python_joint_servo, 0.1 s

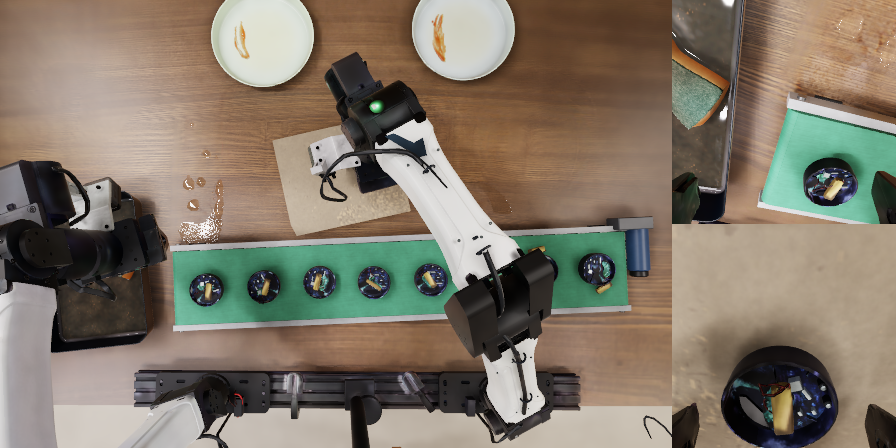R joints 29 141 122 -72 0 -77, 415 -22 33, -1 -1 -100, 96 27 -1, 82. L joints 18 91 72 -73 -1 1, 256 333 138, -1 0 -100, 31 -95 0, 82. Camera 288 32 749, 1 0 -100, 0 -100 0
right.servo_j([0.505, 2.458, 2.127, -1.250, 0.008, -1.345])
right.gripper.move(0.082)
left.servo_j([0.313, 1.583, 1.263, -1.272, -0.011, 0.011])
left.gripper.move(0.082)

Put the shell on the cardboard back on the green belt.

right.servo_j([0.507, 2.454, 2.098, -1.223, 0.007, -1.335])
right.gripper.move(0.083)
left.gripper.move(0.083)
